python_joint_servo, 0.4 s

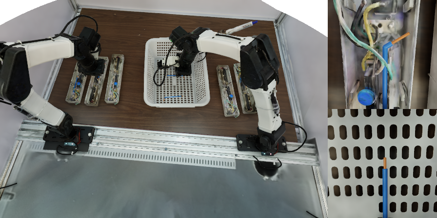R joints 45 130 102 -54 -10 -47, 313 -48 20, -1 22 -98, 100 5 0, 3. L joints -17 89 52 -42 -3 -16, 283 323 40, 19 0 -98, -1 -100 0, 15. Camera -201 4 776, 40 1 -92, 5 -100 1
right.servo_j([0.785, 2.268, 1.784, -0.934, -0.171, -0.815])
right.gripper.move(0.003)
left.servo_j([-0.301, 1.556, 0.905, -0.734, -0.059, -0.286])
left.gripper.move(0.015)

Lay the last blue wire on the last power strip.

right.servo_j([0.787, 2.161, 1.825, -1.081, -0.140, -0.656])
right.gripper.move(0.000)
left.servo_j([-0.376, 1.499, 1.043, -0.927, -0.059, -0.274])
left.gripper.move(0.014)
